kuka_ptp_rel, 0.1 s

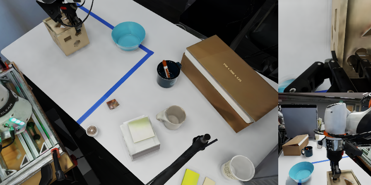R joints 11 9 14 -144 -4 154 25, 418 203 132, -1 1 -100, -4 100 1, 30. Camera 219 -544 842, 28 36 -89, 79 -61 0

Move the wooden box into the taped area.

PTP_REL {A1 -0.08, A2 0.20, A3 -0.03, A4 0.01, A5 -0.16, A6 0.22, A7 0.05}
GRIP(0.4)
